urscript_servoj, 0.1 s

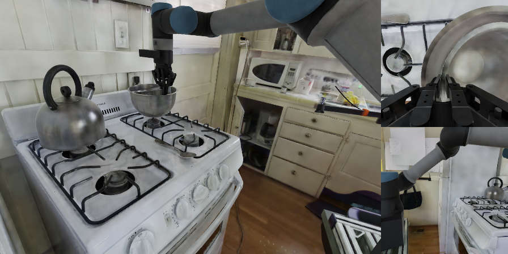R joints -210 -37 42 -94 -91 -98, 780 -297 150, -3 0 -100, 93 -37 -2, 7. Camera 406 381 340, 31 -86 -41, -93 -37 6
servoj([-3.6609, -0.6405, 0.7402, -1.6473, -1.5898, -1.7161])
rq_move(233)

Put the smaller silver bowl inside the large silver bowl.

servoj([-3.6611, -0.6383, 0.7452, -1.6532, -1.5889, -1.7136])
rq_move(255)
